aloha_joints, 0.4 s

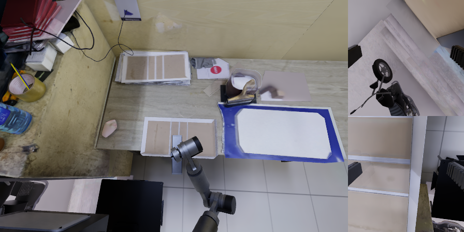R joints 129 -60 -106 -109 44 128 117, 326 -362 31, 14 -1 -99, -99 -3 -14, 90. L joints -155 -48 102 -130 -90 143 -24, 339 477 339, 31 0 -95, -63 -74 -21, 92. Camera 216 -367 886, 35 4 -94, 4 -100 -2
[-2.697, -0.842, 1.785, -2.273, -1.572, 2.496, -0.422, 1.00, 2.258, -1.047, -1.849, -1.903, 0.761, 2.227, 2.037, 0.98]

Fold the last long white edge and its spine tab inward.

[-2.697, -0.842, 1.785, -2.273, -1.572, 2.496, -0.422, 1.00, 2.304, -0.964, -1.947, -1.893, 0.906, 2.193, 2.164, 0.98]
